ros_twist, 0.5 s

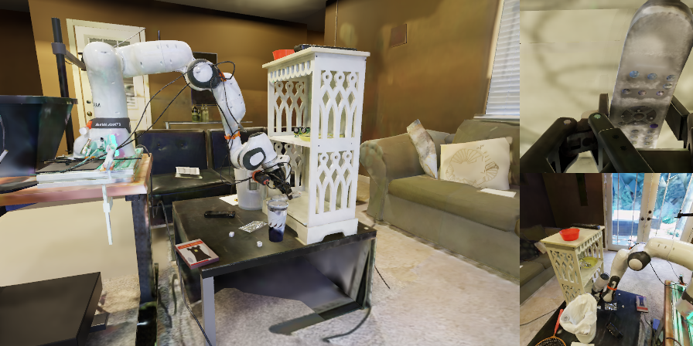R 720 15 121, 48 3 -88, -6 100 0, 47. Camera 184 -1166 517, 31 93 -21, 95 -32 0

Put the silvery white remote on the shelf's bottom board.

twist: {linear: {x: 0.018, y: -0.001, z: -0.023}, angular: {x: 0.00, y: -0.01, z: 0.00}}
gripper: {position: 0.008}
